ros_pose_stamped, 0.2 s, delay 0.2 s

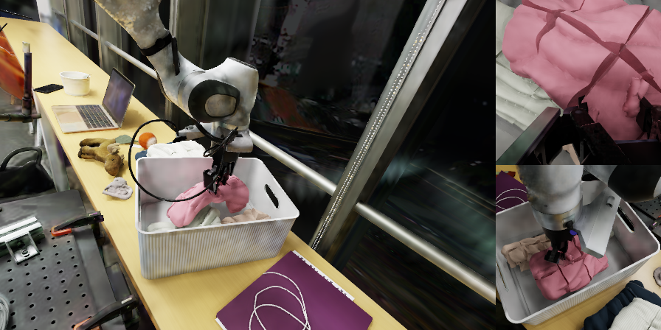R 630 40 126, -2 -1 -100, 87 49 -2, 46. Camera 292 -411 548, 60 63 -49, 78 -58 21
pose: {position: {x: 0.6301, y: 0.0397, z: 0.1256}, orientation: {x: -0.506, y: -0.863, z: 0.007, w: 0.005}}
gripper: {position: 0.0462}

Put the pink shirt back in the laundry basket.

pose: {position: {x: 0.6323, y: 0.0427, z: 0.1032}, orientation: {x: -0.506, y: -0.863, z: 0.002, w: -0.002}}
gripper: {position: 0.0075}
